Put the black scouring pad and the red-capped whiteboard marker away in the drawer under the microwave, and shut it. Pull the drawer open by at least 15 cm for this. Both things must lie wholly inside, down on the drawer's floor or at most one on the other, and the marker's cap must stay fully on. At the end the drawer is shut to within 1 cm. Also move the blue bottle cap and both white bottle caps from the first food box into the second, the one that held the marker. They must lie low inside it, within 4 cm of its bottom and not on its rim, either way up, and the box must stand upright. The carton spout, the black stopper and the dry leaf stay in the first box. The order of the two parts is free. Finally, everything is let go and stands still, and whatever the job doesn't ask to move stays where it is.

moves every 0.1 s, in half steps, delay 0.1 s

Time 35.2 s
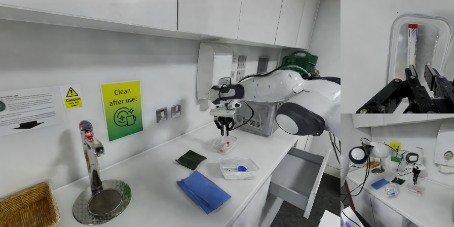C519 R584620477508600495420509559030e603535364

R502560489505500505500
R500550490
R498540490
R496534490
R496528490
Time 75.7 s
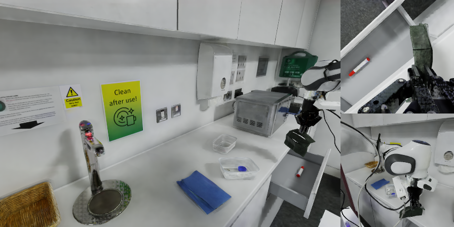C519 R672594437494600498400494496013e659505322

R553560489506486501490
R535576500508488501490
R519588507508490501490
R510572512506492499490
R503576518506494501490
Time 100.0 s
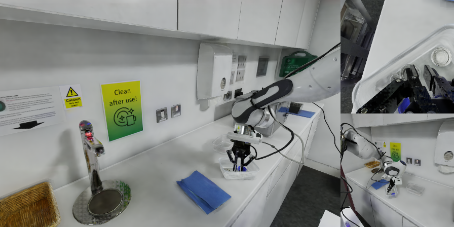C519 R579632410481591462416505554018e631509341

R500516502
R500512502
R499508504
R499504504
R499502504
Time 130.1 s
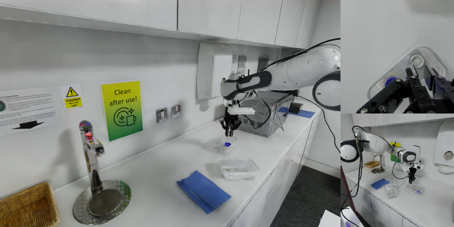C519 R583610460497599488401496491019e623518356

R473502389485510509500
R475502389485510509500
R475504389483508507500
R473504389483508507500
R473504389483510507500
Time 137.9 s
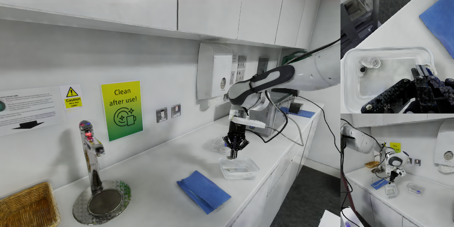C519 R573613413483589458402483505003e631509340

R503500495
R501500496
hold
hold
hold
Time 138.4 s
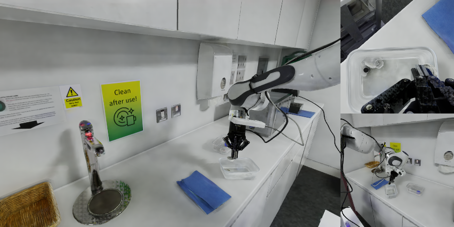C519 R573613412484589458401485505003e631509340

hold
hold
R499502504
R499502504
hold
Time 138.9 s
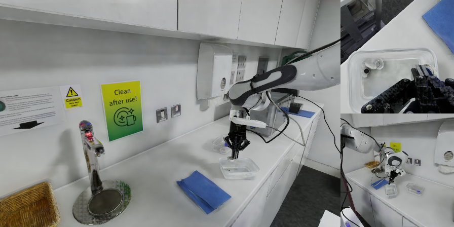C519 R573613412484590459401485505003e632509339

hold
hold
R505500530502500500497
R512498561506500497497
R517496586510500496497
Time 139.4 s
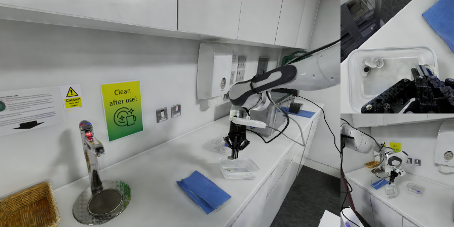C519 R575613415484591461401485506003e631509340

R512498581508498497497
R509502590507498495497
R510506596507496495497
R512506607507496493497
R509508590505496495497
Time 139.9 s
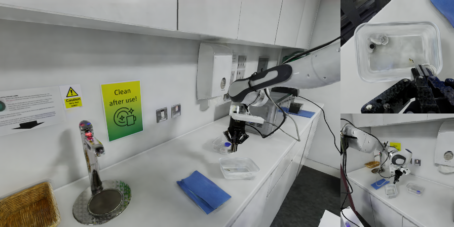C519 R577611428485593467401486507003e630511345

R512506591505494495497
R512506595505494493497
R516502605507494493497
R511502585505494493497
R513502587503494493497
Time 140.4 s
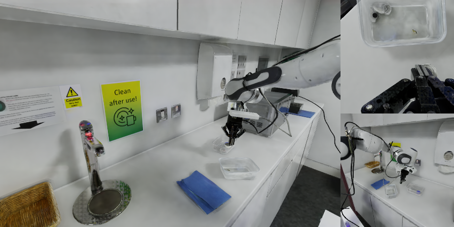C519 R580611444487596474401488507003e626515352

R513502589503494493497
R517500599505494493497
R514502581503494493497
R514508583503494491497
R515510589503492491497
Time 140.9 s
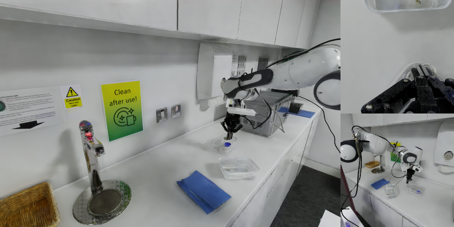C519 R583611460489597480401490507003e623521360

R517512599505492491497
R514512579503492491497
R511540563505494491497
R506562550507494491497
R503576544509494490497
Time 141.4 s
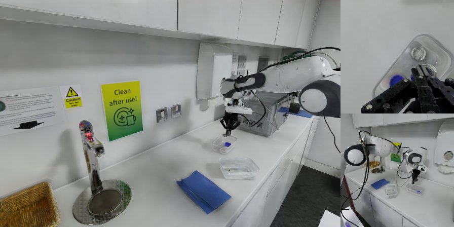C519 R586615471492599485400493507003e621527367

R501568538509494490497
R498564525505492493497
R496556513503492495497
R495550507501492496497
R494540503500494498497
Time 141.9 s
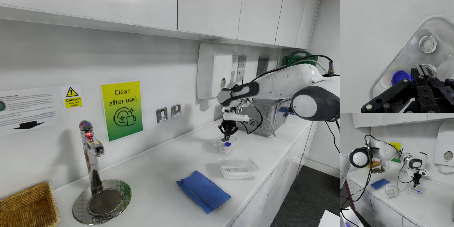C519 R586625475495599488400496507003e619530370

R494536501500494498497
R494532501500494498497
R492532499500494498497
R492532499500494500497
R492532499500494500497
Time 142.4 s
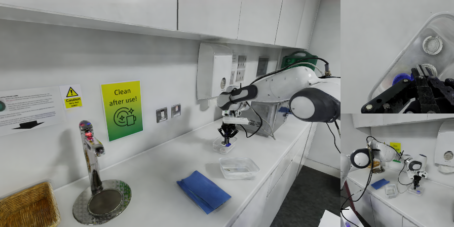C519 R587629475496599488400497507003e618532371

R492530499500494500497
R492524499500494500497
R490518500500494500497
R490514502500494500497
R490512502500494500497
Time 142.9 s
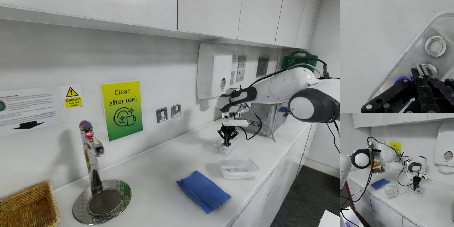C519 R587631475496599488400497507003e618532371

R492512501500494500497
R492512501500494500497
R492512501
R494508501
R496504503
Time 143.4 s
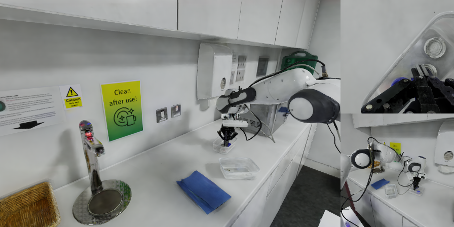C519 R586633474497599488400497504003e617532371

hold
R501498504
R501498504
hold
hold
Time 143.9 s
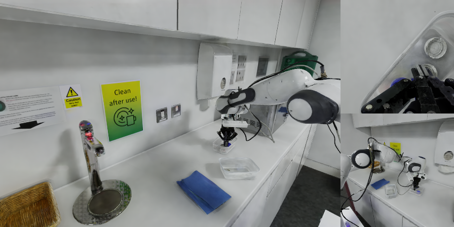C519 R586633475496599488400497504003e617533371

hold
hold
hold
hold
hold
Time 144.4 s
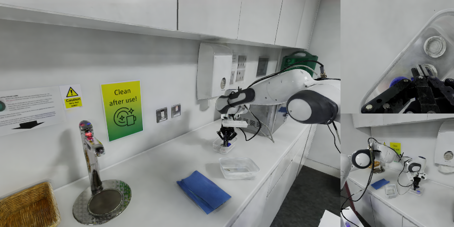C519 R586633475496599488400497504003e617533371

hold
R500500498498500500514
R500500498498500500509
R502500498498500500508
hold
hold
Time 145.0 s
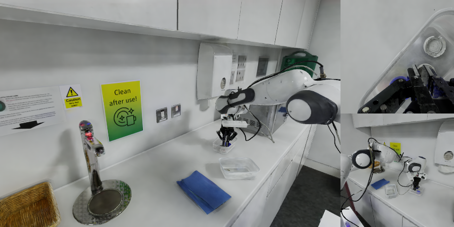C519 R586633475496599488400497504011e617533371

R502498498
hold
hold
hold
hold
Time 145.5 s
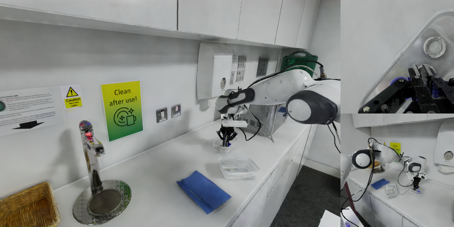C519 R586633475496599488400497504011e617533371

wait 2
R498498498
R498494500
R498458500
R500424502
R503384504
R507356503
R511340502502502498540
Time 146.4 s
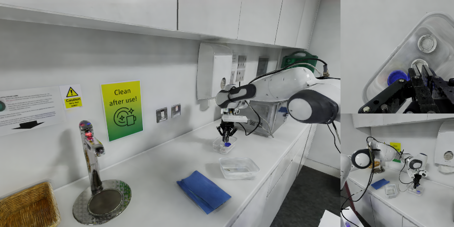C519 R585617476494599487400495503013e618532371

R513338502503502495540
R513386502503504493540
R512438500503504493536
R512480500501504492527
R512502500501504492518
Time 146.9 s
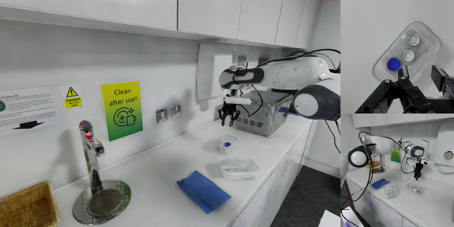C519 R585600476493599487400493502051e620529369

R513504502501504492509
R513502502501506492500
R509500503501504494500
R504498501
hold
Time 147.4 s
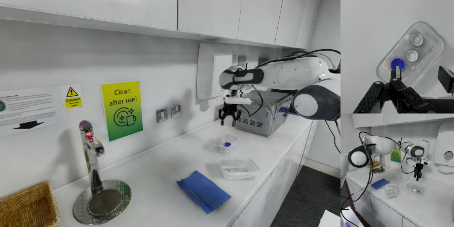C519 R587600476496599488400497504060e620529370

hold
hold
hold
hold
hold
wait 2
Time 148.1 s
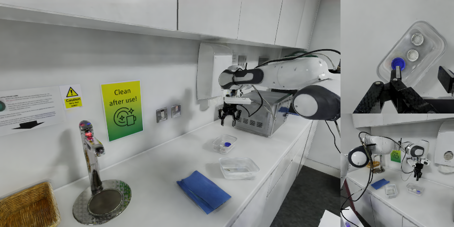C519 R586600476496599488400497504060e620529370

hold
hold
hold
hold
hold
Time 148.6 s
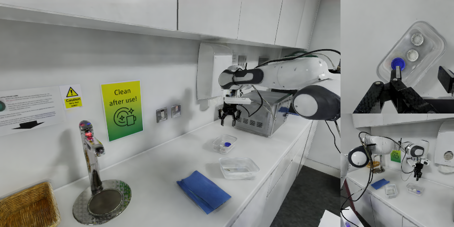C519 R586600476496599488400497504060e620529370

hold
hold
hold
hold
hold
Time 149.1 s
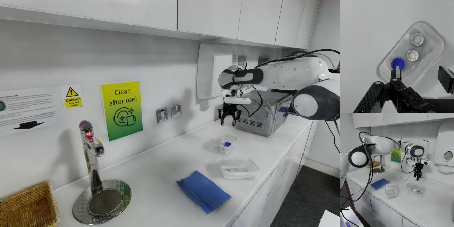C519 R586600476497599488400497504060e620529370

done
